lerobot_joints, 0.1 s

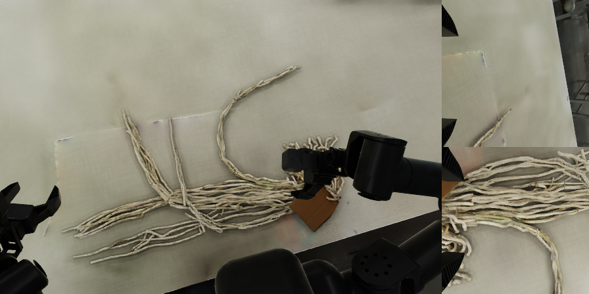R joints -53 -76 28 -148 -74 89 29, 296 -217 135, 12 32 -94, 94 -35 0, 84. L joints -7 46 32 -127 14 79 -56, 476 440 199, 77 -30 -57, -39 -92 -3, 94. Camera 154 43 1124, 28 -9 -96, -31 -95 0
{"right_j1.pos": -52.6, "right_j2.pos": -75.9, "right_j3.pos": 28.3, "right_j4.pos": -148.2, "right_j5.pos": -74.4, "right_j6.pos": 88.7, "right_j7.pos": 29.5, "right_grip.pos": 89, "left_j1.pos": -7.2, "left_j2.pos": 46.4, "left_j3.pos": 32.2, "left_j4.pos": -127.0, "left_j5.pos": 14.0, "left_j6.pos": 79.3, "left_j7.pos": -55.7, "left_grip.pos": 100}

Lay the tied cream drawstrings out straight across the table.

{"right_j1.pos": -52.1, "right_j2.pos": -75.6, "right_j3.pos": 28.9, "right_j4.pos": -148.1, "right_j5.pos": -73.8, "right_j6.pos": 88.4, "right_j7.pos": 29.1, "right_grip.pos": 89, "left_j1.pos": -7.2, "left_j2.pos": 46.4, "left_j3.pos": 32.2, "left_j4.pos": -127.0, "left_j5.pos": 14.0, "left_j6.pos": 79.3, "left_j7.pos": -55.7, "left_grip.pos": 100}
